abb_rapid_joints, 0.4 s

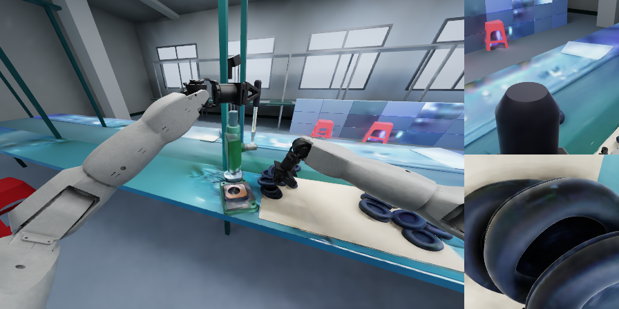R joints -76 -49 75 91 9 41 74, 653 -155 78, 10 32 -94, 12 94 33, 19. L joints 77 39 -51 -97 82 32 13, 664 -23 475, 43 -90 -1, -90 -43 -1, 26. Torso joints -555. Base. Camera 147 59 506, 88 1 -48, 0 -100 0
T_ROB_R: MoveAbsJ [-76.4,-48.7,74.6,91.2,9.1,40.8,74.3], vmax, fine, tool0;
T_ROB_R: g_MoveTo 19.4;
T_ROB_L: MoveAbsJ [77.4,39.2,-50.6,-97.0,81.8,32.4,12.7], vmax, fine, tool0;
T_ROB_L: g_MoveTo 25.6;
Set_torso [-555.0];
Set_base [0.0,0.0,0.0];

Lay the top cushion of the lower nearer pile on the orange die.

T_ROB_R: MoveAbsJ [-78.0,-48.9,74.2,91.9,7.3,40.2,75.8], vmax, fine, tool0;
T_ROB_R: g_MoveTo 8.2;
T_ROB_L: g_MoveTo 20.8;
